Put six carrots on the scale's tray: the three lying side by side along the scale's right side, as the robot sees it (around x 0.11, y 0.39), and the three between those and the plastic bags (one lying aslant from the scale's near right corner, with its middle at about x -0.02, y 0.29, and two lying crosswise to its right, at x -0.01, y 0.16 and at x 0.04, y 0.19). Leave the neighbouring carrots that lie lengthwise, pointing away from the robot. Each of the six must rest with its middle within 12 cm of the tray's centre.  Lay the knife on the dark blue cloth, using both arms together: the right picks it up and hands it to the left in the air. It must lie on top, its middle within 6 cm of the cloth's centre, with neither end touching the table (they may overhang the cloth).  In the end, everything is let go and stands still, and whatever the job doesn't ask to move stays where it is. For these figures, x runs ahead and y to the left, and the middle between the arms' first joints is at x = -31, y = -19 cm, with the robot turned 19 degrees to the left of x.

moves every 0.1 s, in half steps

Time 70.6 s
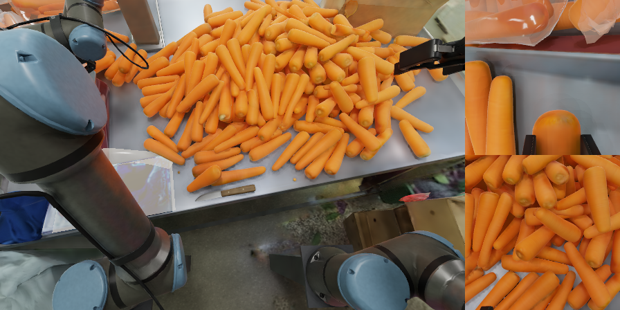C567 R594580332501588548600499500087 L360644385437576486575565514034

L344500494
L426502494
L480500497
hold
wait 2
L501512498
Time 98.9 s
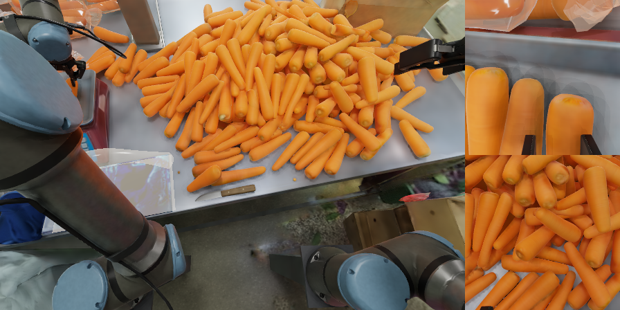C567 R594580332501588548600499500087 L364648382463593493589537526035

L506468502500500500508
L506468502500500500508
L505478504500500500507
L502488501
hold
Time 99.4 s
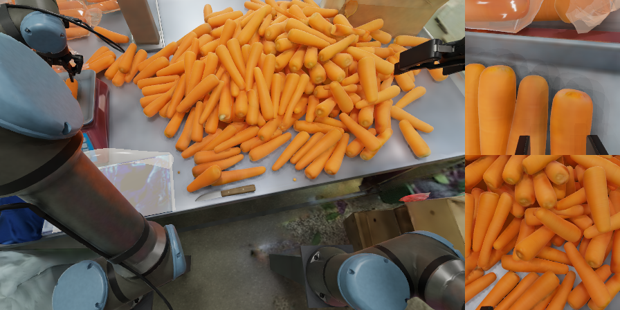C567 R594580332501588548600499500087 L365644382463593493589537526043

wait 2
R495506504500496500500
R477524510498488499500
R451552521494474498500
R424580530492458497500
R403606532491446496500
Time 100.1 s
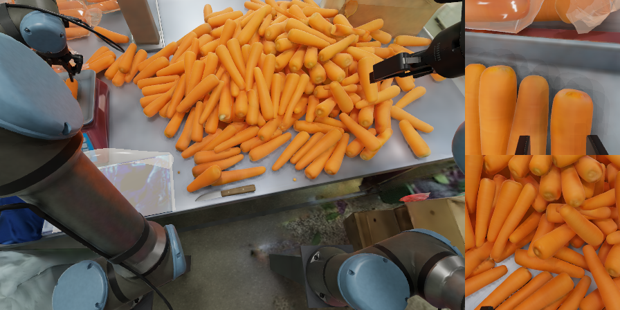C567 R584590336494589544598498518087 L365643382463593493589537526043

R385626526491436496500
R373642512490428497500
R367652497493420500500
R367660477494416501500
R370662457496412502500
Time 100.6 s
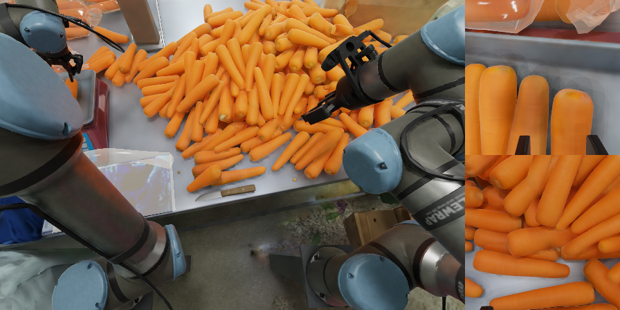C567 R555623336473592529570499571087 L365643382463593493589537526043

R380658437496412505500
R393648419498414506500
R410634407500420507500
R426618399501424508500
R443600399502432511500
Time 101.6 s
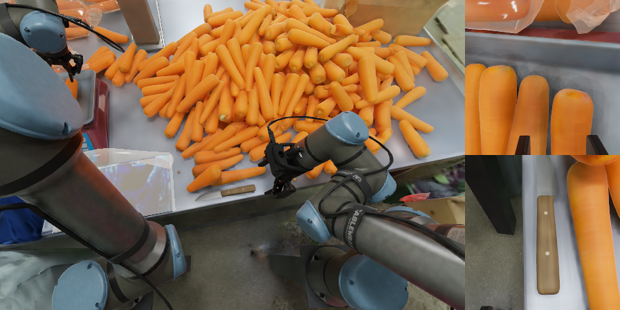C567 R528666302451587491482500598087 L365643382463593493589537526043

R498502496
hold
hold
hold
hold
R494510498500500500460
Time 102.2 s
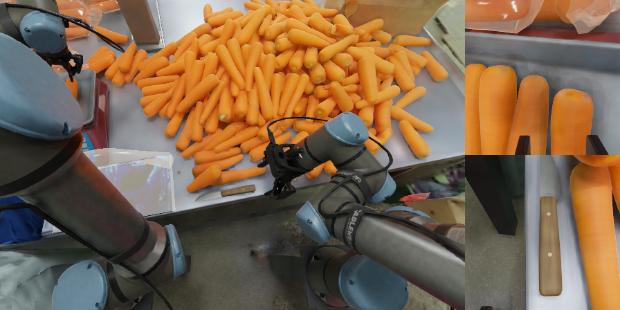C567 R528666302451587490481500598087 L365643382463593493589537526043

R490522497500500500460
R485530494500500500460
R486530495500500500468
R486526495500500500484
R488526496498500499491
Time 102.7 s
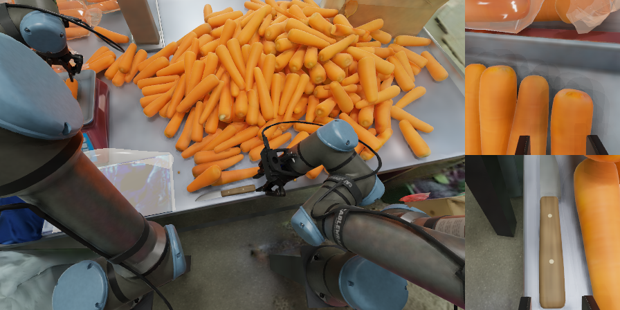C567 R525672301450586491481500598038 L365643382463593493589537526043

R486528495
R486530495
R485530494
R486526495
R488524496
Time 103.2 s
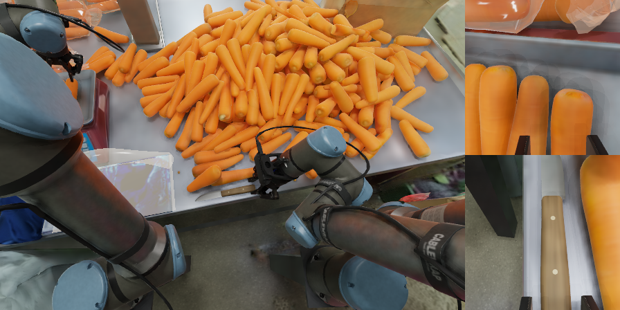C567 R522678300451586490481500598037 L365643382463593493589537526043

R491520498
R494516498
R494512498
R497508498
R498506499
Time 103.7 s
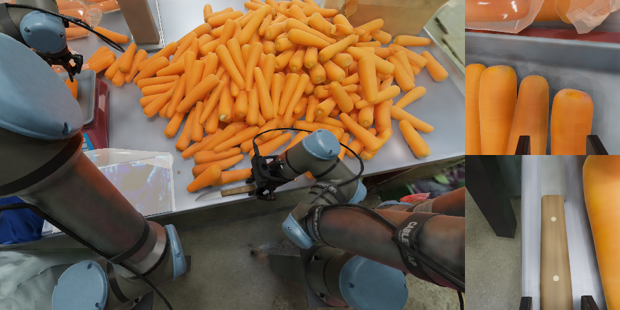C567 R520681300451586490481501598037 L365643382463593493589537526043

R500502500501500498462
R500502500501500498462
R500500500500500500463
R501500498500500500476
R501496498500500500476
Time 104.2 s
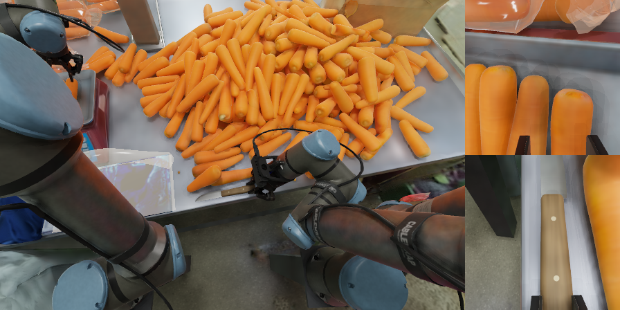C567 R520681300451587490481500598023 L365643382463593493589537526043

R498492499500500500476
R500482500
R499472502
R499466502
R499466502
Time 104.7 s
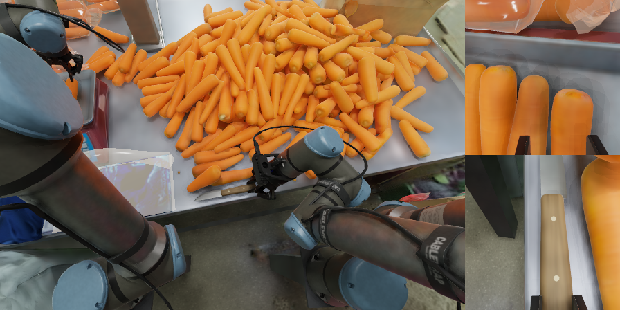C567 R520677300451587490481501598023 L365643382463593493589537526043

R499466502
R499464502
R497468500
R497482500
R499494502
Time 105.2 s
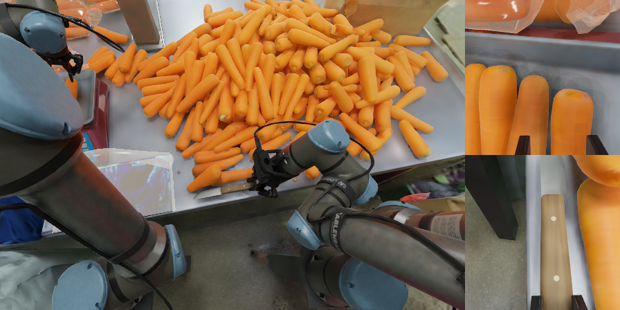C567 R520671300451587490481501598023 L365643382463593493589537526043

hold
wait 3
R483490510
R439466531500494500490
R385434556500486500490
R345406568500480500490
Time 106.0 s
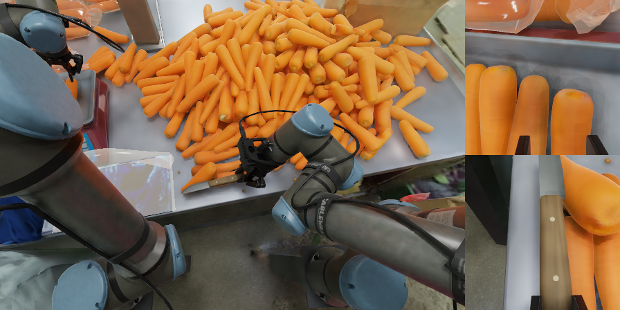C567 R507663307451587488476500597023 L365643382463593493589537526043

R337396562500478500490
R357402547500482500490
R401432528500486500490
R454468511
R489494502
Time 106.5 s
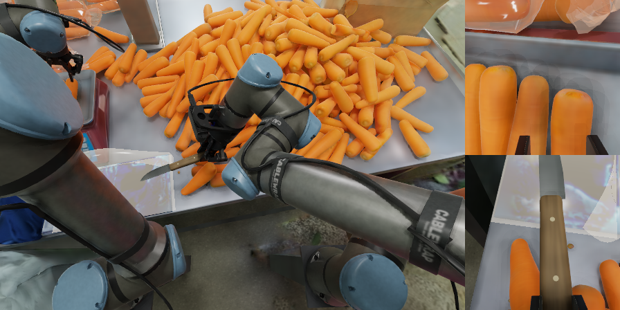C567 R483647315453587482466500594023 L365643382463593493589537526043

hold
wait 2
R480490507500496500490
R437470527500484500490
R399454544500474500490
R407460540500476500490
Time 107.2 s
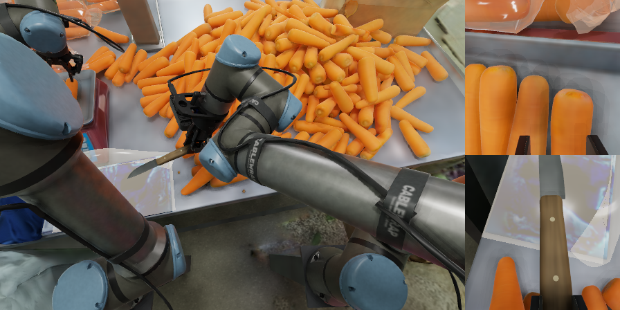C567 R474643319455587479458501591023 L365643382463593493589537526043

R450480520500486500490
R486494505
hold
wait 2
L502498497
L508494486498506496500
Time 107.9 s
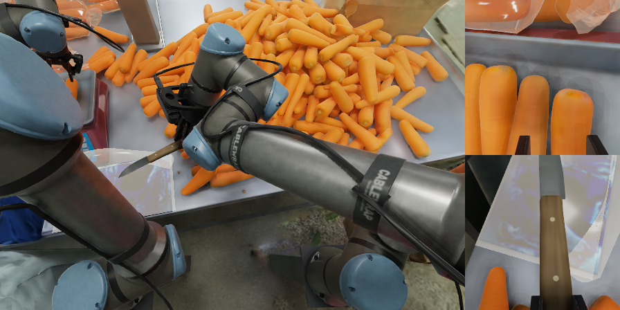C567 R468640321456587476453501588023 L365643382463593493589537526043

L517486470497512490500
L528480453494520485500
L536474437494524481500
L547470425494530478500
L556466412495534474500
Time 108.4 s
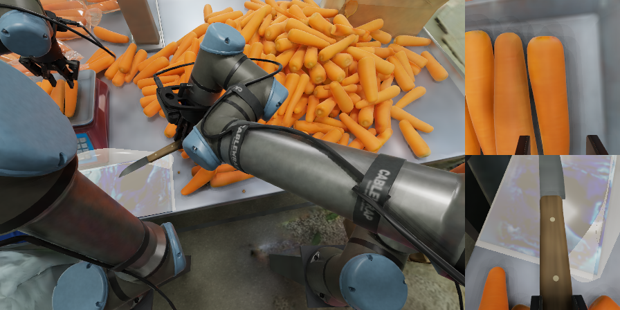C567 R468640321456587476453501588023 L373637370475597495597525507043

L568464404496538472500
L578466396497542470500
L589468392501546468500
L598472391504548468500
L605476391507548468500
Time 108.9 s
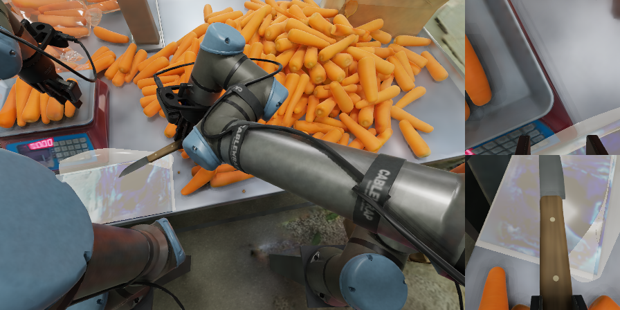C567 R468640321456587476453501588023 L392630346498600500596502472043

L611482393511550468500
L614488399516550469500
L617494405519548472500
L615500414522546474500
L611504423523544477500
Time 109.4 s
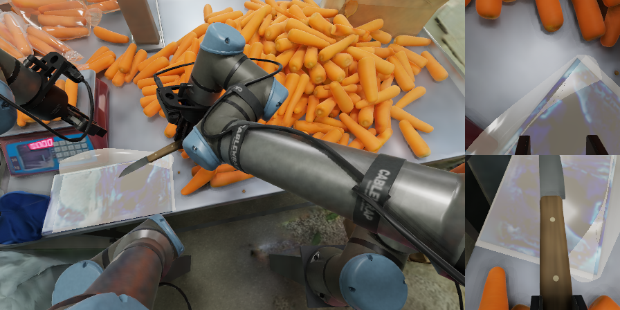C567 R468640321456587476453501588023 L419628324523597510577488437043

L606508433526542479500
L598510444526538482500
L588514454526532485500
L576514462524528488500
L565514471521524489500
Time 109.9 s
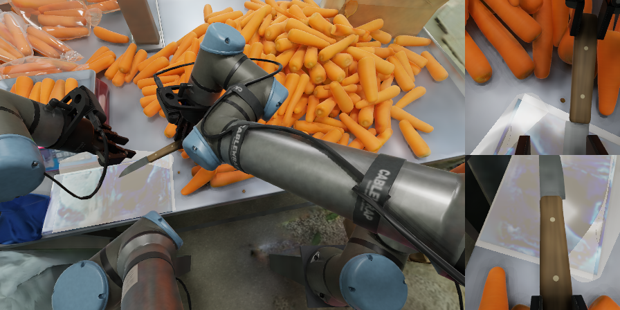C567 R468640321456587476453501588023 L440630313539590520556495417043

L551512479519520492500
L536510485515514494500
L523508490508508496500
L508504496
hold
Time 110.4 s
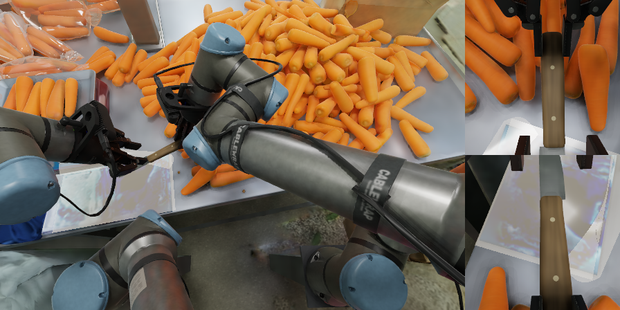C567 R468640321456587476453501588023 L446631310544586524548500412043

hold
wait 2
L506512502
L511522506
L516530509
L516528509
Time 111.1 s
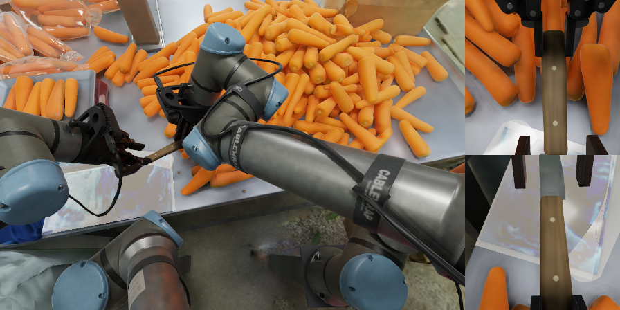C567 R468640321456587476453501588023 L447634311544586524548500412043

L516528509
L514528508
L511520506
L509518504
L509518504
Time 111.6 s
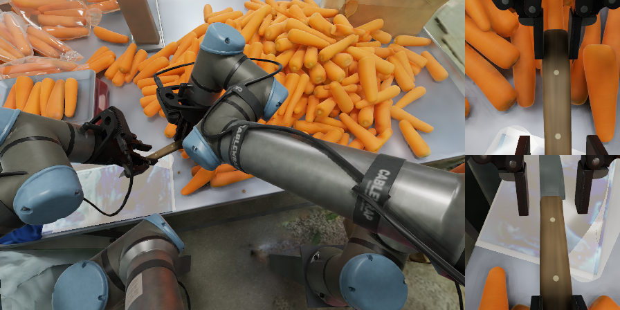C567 R468640321456587476453501588023 L450640313544586524548500412043

L508516503
L506510502
L503504502500500500460
L503504502500500500460
L500502500500500500460
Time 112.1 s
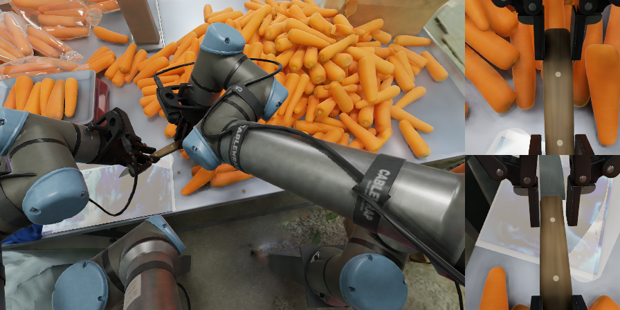C567 R468640321456587476453501588023 L451642313544586524548500412024

L501500498500500500474
L501500498500500500480
L501502498499500502480
L500502500500500500480
L500500500
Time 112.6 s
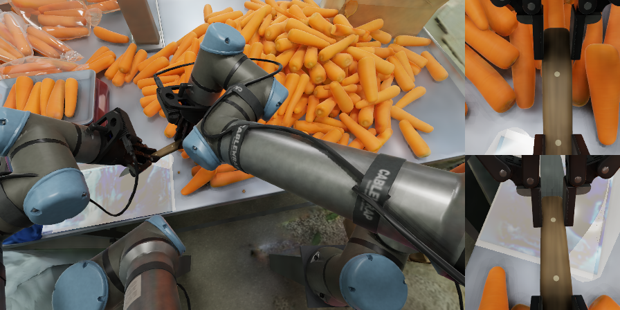C567 R468640321456587476453501588024 L451642313544587524548500412021

hold
L500500500
R500500500500502500516
R500500500500502500516
R500498500500500500516
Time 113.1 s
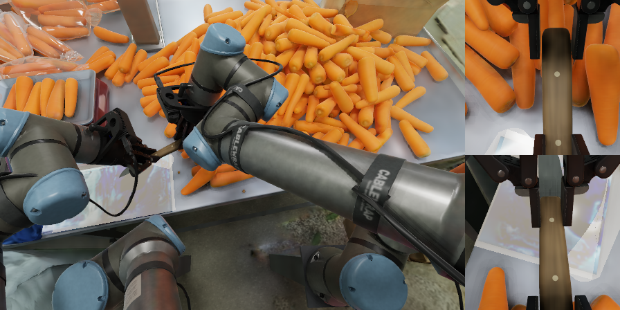C567 R468640321456587476453501588034 L451642313544586524548500412021

R503496500500498500511
R506488502
R509482504
R510478507
R508480506 L500498500
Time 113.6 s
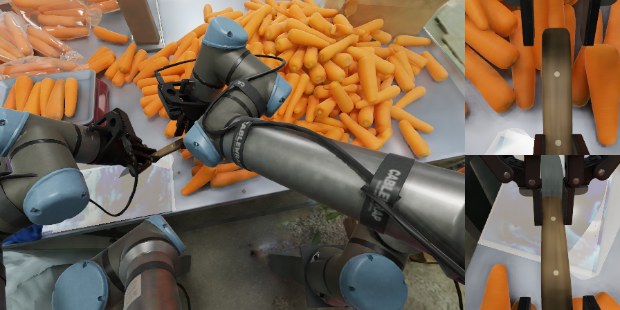C567 R469638322456587476452501588039 L451642313544586524548500412021

R508482506
R509484504
R508486503
R508486503
R505490504
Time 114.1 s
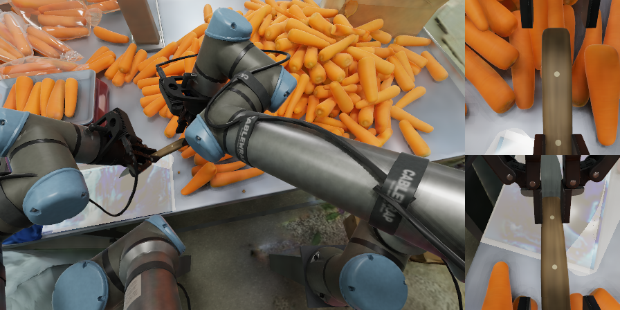C567 R471634323456587476452501588039 L451642313544586524548500412021

R505482504 L500492500
R503474502 L500486500
R505466504 L500482500
R503474502 L500486500
R502486501 L500494500
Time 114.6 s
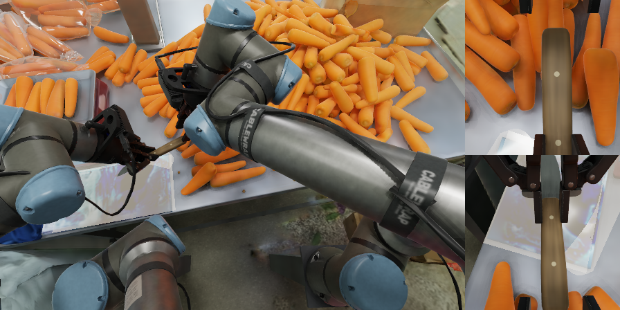C567 R472629323456587476452501588039 L451639313544586524548500412021

hold
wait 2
L490502503499496502490
L461506515499488502490
L415514529499474502490
L367522540499462502490
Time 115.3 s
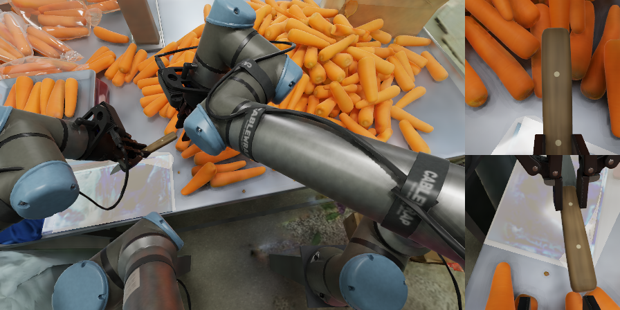C567 R472629323456587476453501588039 L441640317541587528557500418021

L325530536496450502490
L292538523495442504490
L266544498495436504490
L252548470495432504490
L250552436494428501490
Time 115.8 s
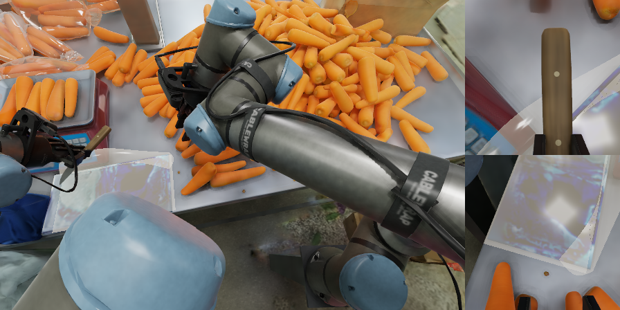C567 R472629323456587476453501588039 L391649317521589541588500453021

L261554404494428501490
L281554379496432502490
L310552363494436501490
L344548362496444499490
L378542373496452499490
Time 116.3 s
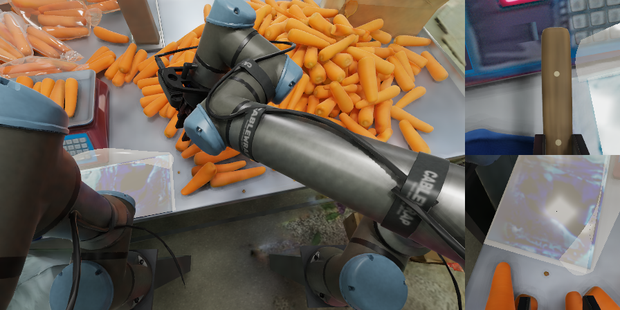C567 R472629323456587476453501588039 L349660293501590543600500499021

L413530396497464500490
L450518434497476500490
L480510470500490500490
L496504492
hold
